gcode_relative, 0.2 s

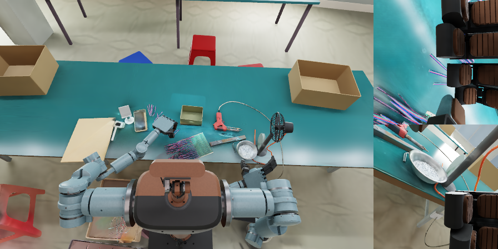R 273 -418 128, 79 1 -61, 0 100 2, 145, tips -79 -43 124, -125 -204 91, -101 -217 86, -14 -81 62, 5 -92 53. L 517 60 55, -14 -5 -99, 98 -18 -13, 0, tips -71 88 94, -66 99 99, -38 89 79, -12 83 62, 8 92 54. Camera -156 -18 1219, 53 -1 -85, 0 -100 2

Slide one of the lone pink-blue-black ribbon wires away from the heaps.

T2 G91 G1 X5.3 Y5.8 Z-7.3 A2.4 B-2.1 C2.5 S0.0
